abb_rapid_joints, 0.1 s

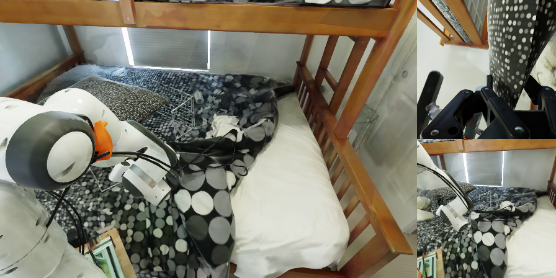R joints 26 0 10 -159 110 82 106, 175 452 364, -33 91 26, -3 26 -96, 47. Camera 162 -302 906, 43 63 -65, 82 -57 0
MoveAbsJ [25.7,-0.4,10.3,-158.5,109.9,82.1,105.8], vmax, fine, tool0;
g_MoveTo 47.3;

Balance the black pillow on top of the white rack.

MoveAbsJ [25.4,5.3,9.7,-156.5,107.6,82.3,103.1], vmax, fine, tool0;
g_MoveTo 7.8;
